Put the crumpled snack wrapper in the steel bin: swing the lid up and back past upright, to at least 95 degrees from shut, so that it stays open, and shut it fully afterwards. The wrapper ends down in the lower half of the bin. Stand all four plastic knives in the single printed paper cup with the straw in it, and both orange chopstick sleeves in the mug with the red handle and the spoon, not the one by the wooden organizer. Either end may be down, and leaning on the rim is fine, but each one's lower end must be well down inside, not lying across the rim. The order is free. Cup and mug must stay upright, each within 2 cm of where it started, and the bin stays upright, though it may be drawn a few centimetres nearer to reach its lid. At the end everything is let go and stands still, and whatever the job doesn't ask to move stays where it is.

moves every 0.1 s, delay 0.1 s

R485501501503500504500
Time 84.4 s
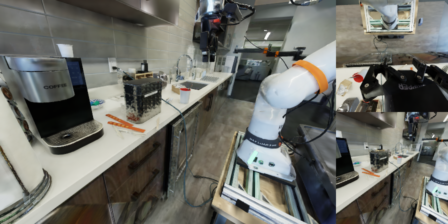C524 R545508398512599494443501418088e642455348

R469502503506499509500
R461503503507499511500
R455505501508499513500
R452505501508500514500
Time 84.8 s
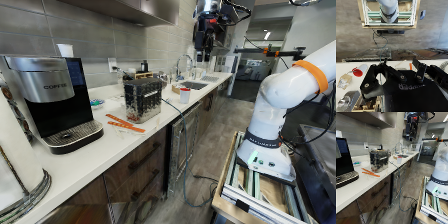C524 R537508400504600500444502417088e641455348

R454505500507500514500
R454505500507500514500
R452505500507500514500
R454505500507500514500
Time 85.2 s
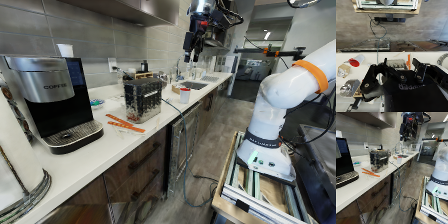C524 R524509401490599509445502416088e640454348

R453505500507500514500
R452505500507500514500
R455504500506500514500
R454504500507500514500
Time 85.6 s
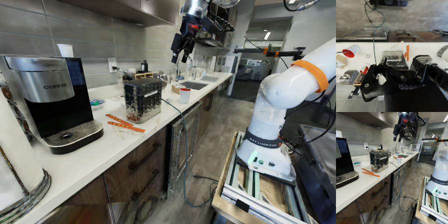C524 R510510403476596517446502416088e638453348

R454504501507500514500
R457504502507500513500
R469503502505500509500
R475502504505501508500
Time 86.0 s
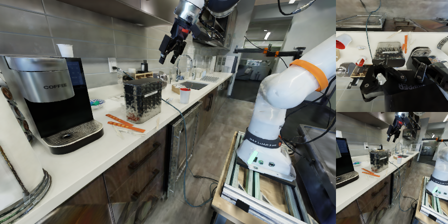C524 R496512402463590523447500415088e635452348

R478501506505501507500
R479500507505501507500
R482501507505501505500
R484501507505501504500
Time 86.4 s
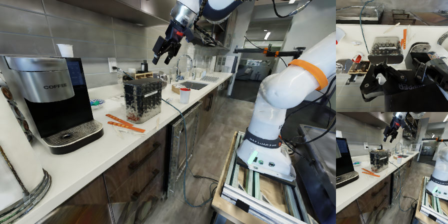C524 R490512402457587525448499415088e632450349

R487500507504502504500
R488500506504502504500
R489500506504501504500
R489500506504501503500
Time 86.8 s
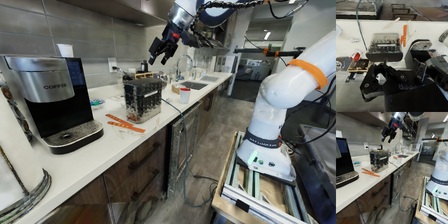C524 R486512403453584527448499415088e629450349

R491500506504501503500
R494499505503501502500
R496499505503502501500
R498499505
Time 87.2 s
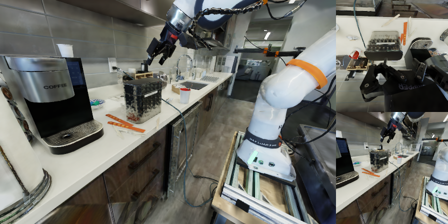C524 R483513403452583528448499415088e628449349

R499498505
R499498504
R499498504
R499499502
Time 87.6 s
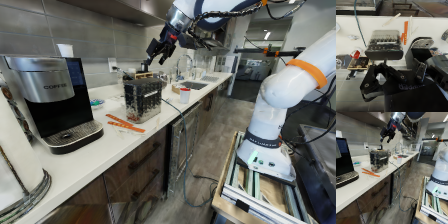C524 R483513404452582530447500415088e628449349

hold
hold
hold
hold
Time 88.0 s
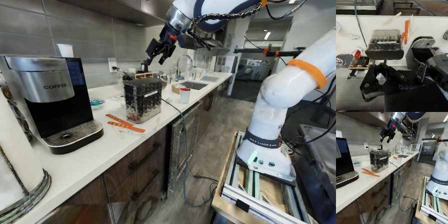C524 R483513404452582531446501416088e627449348

R500504505505494500500
R500509510510488499500
R501514515514483498500
R502518518516480497500
R502518518516479496500
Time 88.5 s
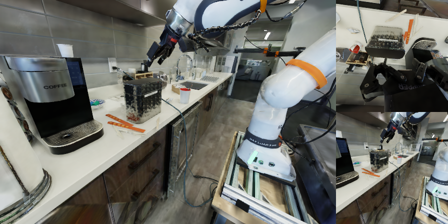C524 R482514407449579534455509411088e627449349

R502518517517478496500
R502517515517478496500
R502516514518479495500
R502516513518479495500
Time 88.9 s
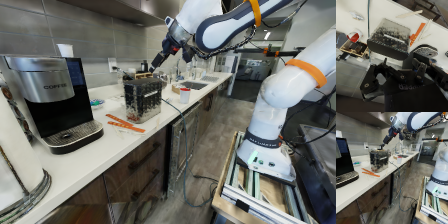C524 R482519412445574538473527408088e626448351

R501514513518479495500
R502514514518480495500
R502513515519481495500
R502513514519481494500
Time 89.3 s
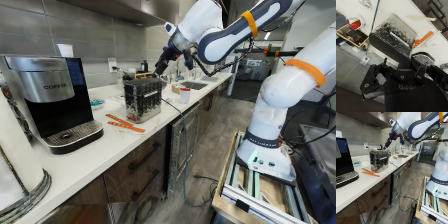C524 R482523416440569540495547412088e623447352

R502512514520481494500
R501511512520481494500
R501511511520482494500
R501510511521482494500
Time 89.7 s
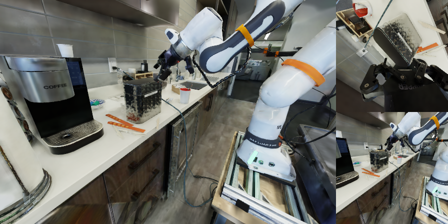C524 R482525419436565542511561421088e619447352

R501510511521483494500
R501509511521483494500
R501509511521483494500
R501506509515488495500
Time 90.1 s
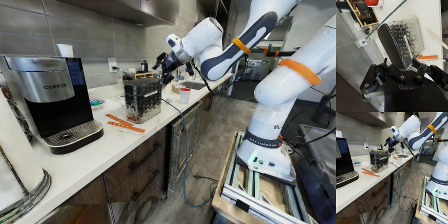C524 R482528422433560543526574439088e612447349

R502506509514489496500
R501504508514488496500
R501504507514489496500
R501504508515488496500
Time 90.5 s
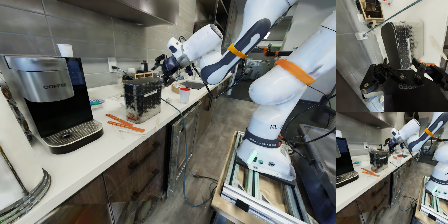C524 R482530423430557543536581453088e605447346

R501504508515488496500
R501504508514489497500
R502502507510492498500
R501500506506496499500
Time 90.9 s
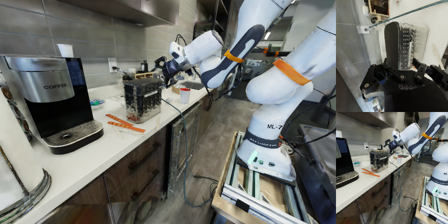C524 R482532425427554542544584468088e599448344

R501498504504498500500
R500497502503499500500
R500497502
R501496503
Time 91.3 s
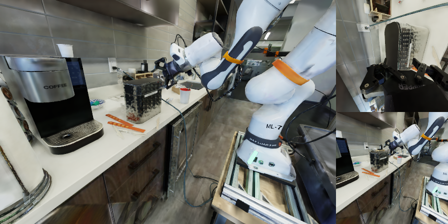C524 R482533425427554542545584472088e597448344

R501496504
R501497503
R501498502
hold
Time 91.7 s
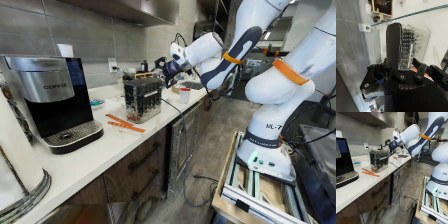C524 R482532426426553543545585473088e597448344

hold
hold
hold
R491501505
R482501511
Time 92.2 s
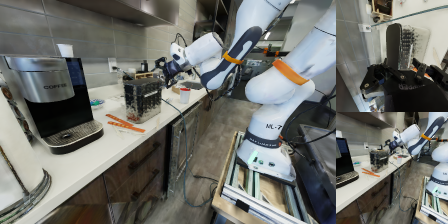C524 R482532426427552543545585473088e597448344

R476501514
R471500516
R473498514
R476496512
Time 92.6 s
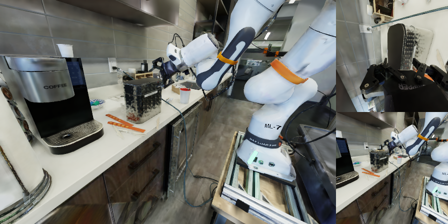C524 R478533430427552545545585474088e593448346

R480494508e498493527
R484493506e502494523
R487493504
R490492502
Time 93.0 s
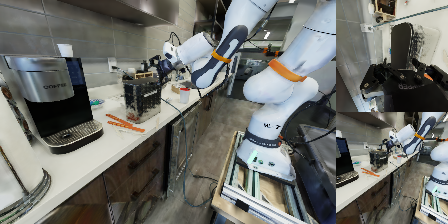C524 R474530432426551544544586474088e591447350

R492491502
R493490501
R492489502
R490488503
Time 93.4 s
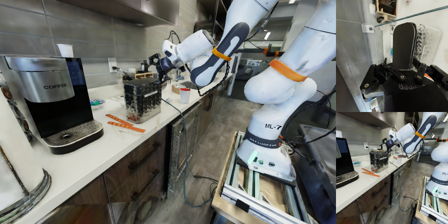C524 R474528432426551544544586474088e593447352

R488487505
R486487506
R484485507
R482483507497499499500
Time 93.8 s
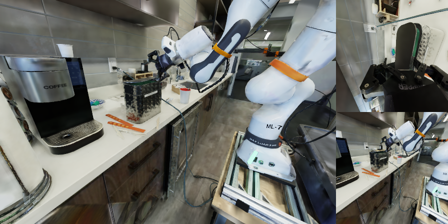C524 R472524433426551544544586475088e595446353

R479478509498500500500
R476474512499500502500
R470471516501500504500
R466469519502500506500
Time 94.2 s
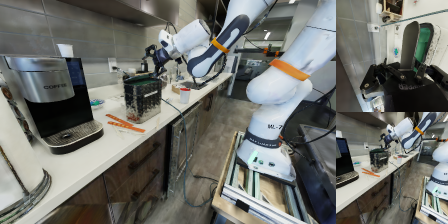C524 R468517435425549544543587476088e596445356

R461474523503500508500
R459479523504500509500
R464485520503499508500
R469491517503499507500
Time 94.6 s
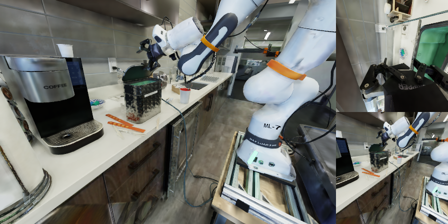C524 R459511441422542547536591479088e589446358

R472492515502499506500
R475493513502499506500
R478493511501499505500
R483491508500499504500e492501518
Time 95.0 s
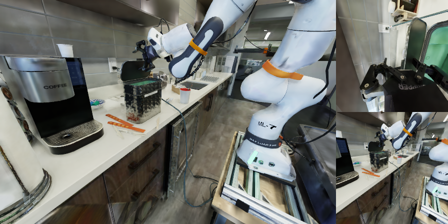C524 R452511445420536548532593482088e581448361

R485491507500499503500
R486491505
R485492504
R486492505
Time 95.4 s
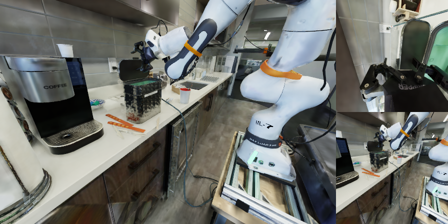C524 R450512447420535549530594483088e577449363

R486491505
R488490504
R490489502
R492488501
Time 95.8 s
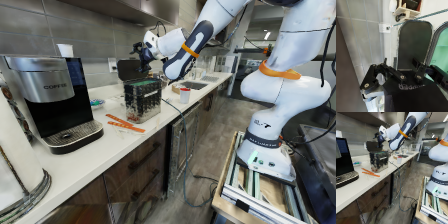C524 R448513448420535549530594483088e575450365

R493488499
R493489499
R494491499
R497495500
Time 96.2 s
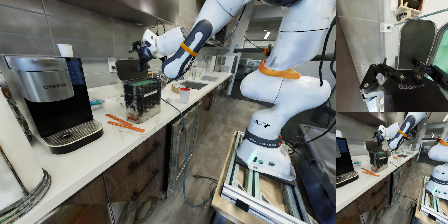C524 R446511448419534548529594484088e575450365

R499498500
hold
R500502499
R500502500
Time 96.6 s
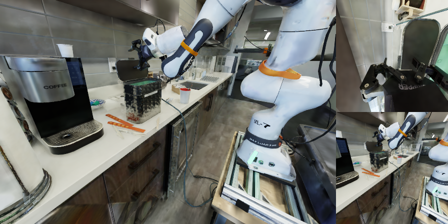C524 R446509448418533548528594483088e576450366

R500503500
R500502500
hold
hold
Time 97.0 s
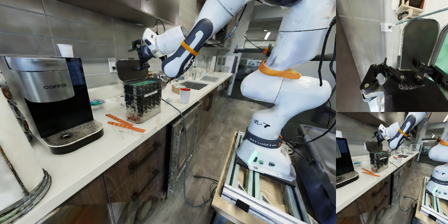C524 R446510448419533547529594483088e576450366

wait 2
R514499495498500497500
R528498489496500493500
R537498484494500491500e550485493
R548503484491499487492e565483502
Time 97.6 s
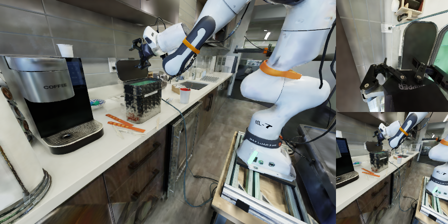C524 R448508448420535548531594483088e579449365

R557507486489499485492e581483518
R556509490489500485494e580486525
R556508496489501485500e581489530
R555512498488501485500e581492536
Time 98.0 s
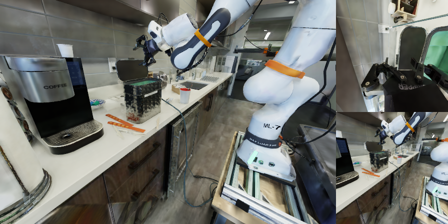C524 R455506446422543546538590480080e590445365

R562513504486501482500e589496543
R561515507486501482500e584499542
R567517514484501479500e585503544
R571519519482500476500e583506544
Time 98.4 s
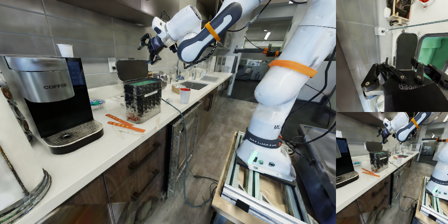C524 R462505447427551545545586475080e602444370

R569521518482499476500e574508541
R566525520480498476500e562509539
R558525519480496478500e545509535
R541519511484495484500
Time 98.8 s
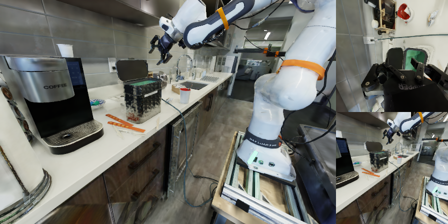C524 R480509457442571541560571463080e616444377

R528517510487495487500
R521521511488495487500
R515519510490495489500
R511524515491496490500
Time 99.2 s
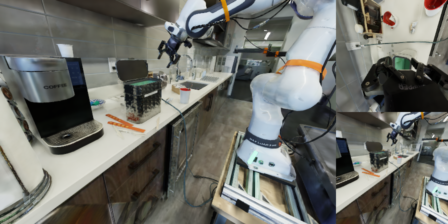C524 R492514463455584531570555454080e621446382

R508529519491496490500
R506530518492496490500
R503534520493497490500
R500537521493497490500
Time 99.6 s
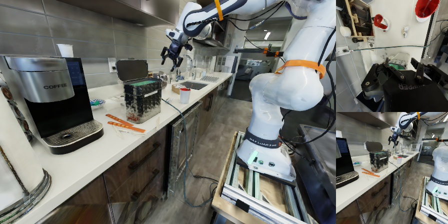C524 R498522470464590524576543451080e616446385

R498539522493497491500
R497541524493497491500
R497542525494497491500
R497542526494497490500
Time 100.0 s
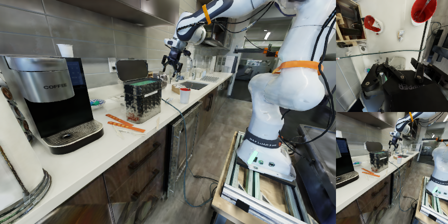C524 R501534476473595516579532448080e604445387

R495530519497497493500
R495530521497497493500
R496532521496497493500
R499537524494497492500
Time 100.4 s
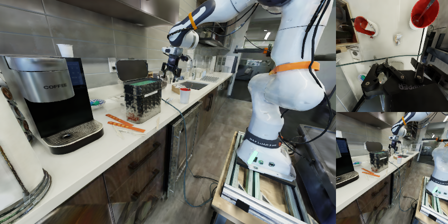C524 R502544482481598512582522447080e588448387

R499529522496498494500
R499532524497498493500
R497535523496498494500
R497538523495497494500
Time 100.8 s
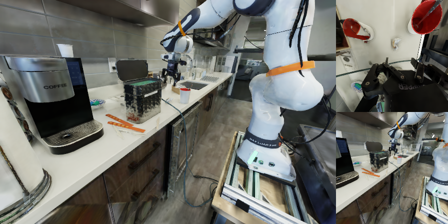C524 R505553488490599508583513446080e574453388

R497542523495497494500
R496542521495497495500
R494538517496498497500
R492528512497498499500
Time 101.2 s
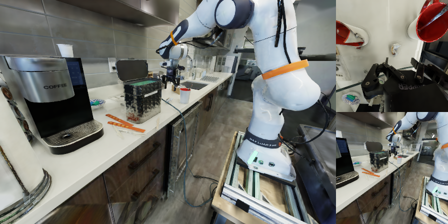C524 R507565494498600503584503445080e563460392

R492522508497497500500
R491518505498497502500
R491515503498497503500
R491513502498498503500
